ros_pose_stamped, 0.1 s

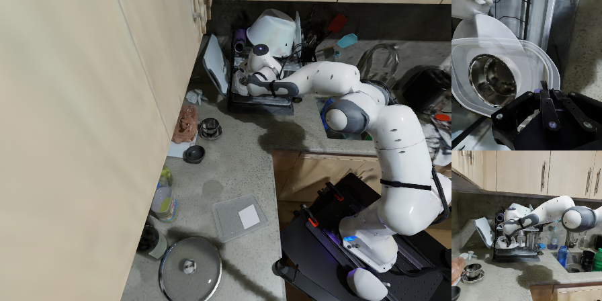R 846 -100 145, 33 -23 -91, -74 54 -40, 4. Camera 158 595 844, 49 -37 -79, -60 -80 0
pose: {position: {x: 0.8461, y: -0.1004, z: 0.1446}, orientation: {x: -0.442, y: 0.873, z: -0.182, w: 0.099}}
gripper: {position: 0.0042}

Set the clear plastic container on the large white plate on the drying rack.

pose: {position: {x: 0.8716, y: -0.1135, z: 0.1345}, orientation: {x: -0.442, y: 0.873, z: -0.185, w: 0.095}}
gripper: {position: 0.0000}
